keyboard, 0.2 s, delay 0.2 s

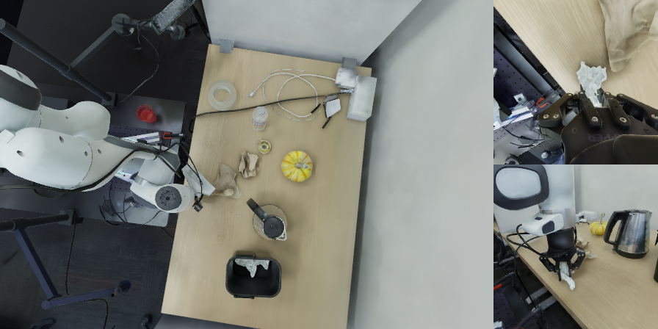R -217 1037 -22, 0 100 0, 72 0 -70, 29. Camera 1058, 1 99 11, 100 -1 0

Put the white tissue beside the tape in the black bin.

> a2 r46 s7 q4 x29
